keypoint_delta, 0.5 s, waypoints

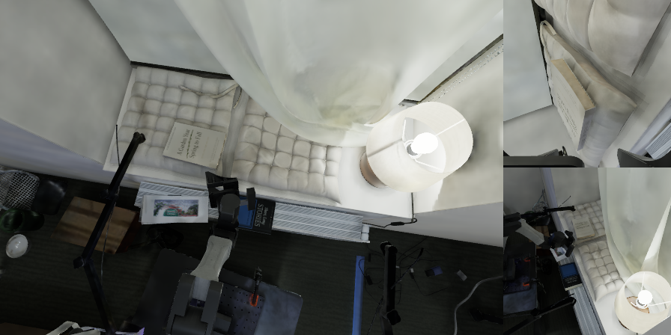R -153 932 178, -22 48 85, -1 87 -50, 72. Camera 1046, 0 97 24, 100 0 0

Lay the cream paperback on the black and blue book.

R474425552526531499537525475
